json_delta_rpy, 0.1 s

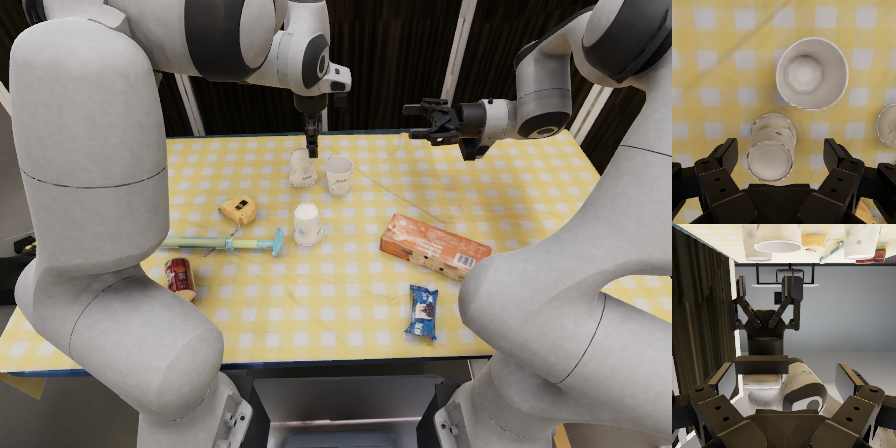R 557 -129 213, -6 100 0, -100 -6 1, 85. L 584 89 127, 0 0 -100, -100 -6 0, 74. Camera -196 -2 739, 65 3 -76, 4 -100 -1

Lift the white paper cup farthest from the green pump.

{"left": {"position": {"x": 1.9, "y": 5.6, "z": -0.3}}}
